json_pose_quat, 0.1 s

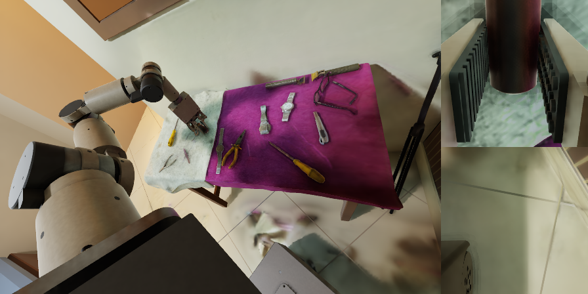R 335 -337 -271, 34 -2 -94, -1 -100 2, 76. L 439 624 22, 0 0 -100, 100 -9 0, 20. Base. Head 49 69. Camera 327 41 579, 12 62 -77, 62 -65 -43
{"right": {"position": [0.335, -0.337, -0.271], "rotation": [0.011, 0.985, -0.002, 0.172], "gripper": 0.076}, "left": {"position": [0.439, 0.624, 0.022], "rotation": [0.000, -0.737, -0.676, 0.001], "gripper": 0.020}, "base": [0.000, 0.000, 0.000], "head": [0.863, 1.206]}

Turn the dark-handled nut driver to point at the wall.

{"right": {"rotation": [0.012, 0.985, -0.002, 0.172]}, "left": {"position": [0.438, 0.624, 0.027], "rotation": [0.002, -0.737, -0.676, 0.003], "gripper": 0.000}}
